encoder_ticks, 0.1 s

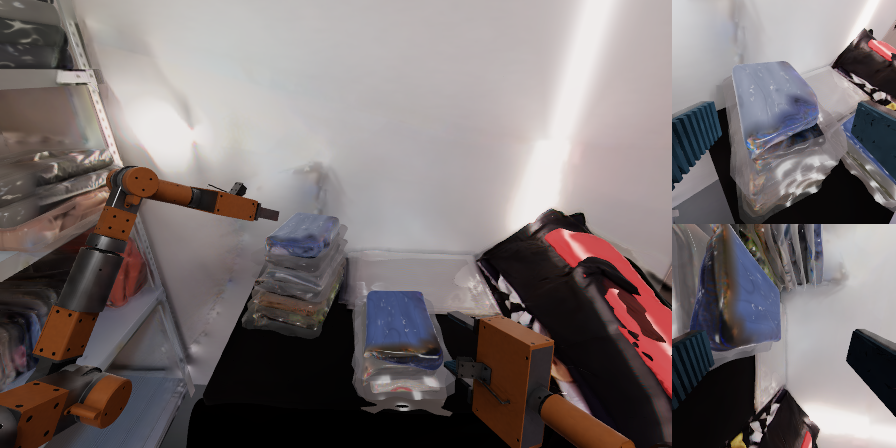R joints 108 -83 -88 -129 27 75 -92, 479 -216 190, 90 35 -28, 30 -2 95, 88. L joints -146 -90 105 -87 -37 80 4, 746 181 329, 64 -60 -47, -63 -77 13, 88. Torso joints 33. Base. Camera 49 -3 632, 90 0 -43, 0 -100 0
3278,1104,1050,578,2357,2896,1007,88,381,1026,3244,1062,1626,2964,2090,88,33,0,0,2048

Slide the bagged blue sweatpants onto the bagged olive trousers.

done
